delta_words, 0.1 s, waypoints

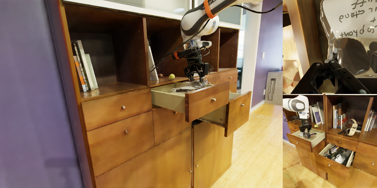R 288 128 728, 9 99 -13, -50 15 85, 56. Camera 474, -2 22 98, 100 8 0

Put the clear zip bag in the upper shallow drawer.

R left 8 down 26 near 4 cw 2 tipleft 1 close 38
